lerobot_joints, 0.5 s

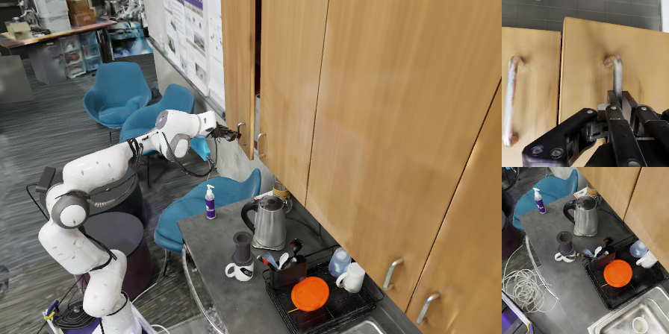R joints -44 -24 36 -111 9 155 5, 644 -23 606, 86 -21 -46, 22 97 -2, 11. Camera -252 -939 1341, 60 56 -57, 68 -73 0
{"j1.pos": -44.0, "j2.pos": -23.7, "j3.pos": 36.2, "j4.pos": -111.4, "j5.pos": 8.8, "j6.pos": 155.1, "j7.pos": 4.8, "grip.pos": 12}

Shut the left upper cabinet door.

{"j1.pos": -42.9, "j2.pos": -16.5, "j3.pos": 35.3, "j4.pos": -106.5, "j5.pos": 9.4, "j6.pos": 156.1, "j7.pos": 0.3, "grip.pos": 0}
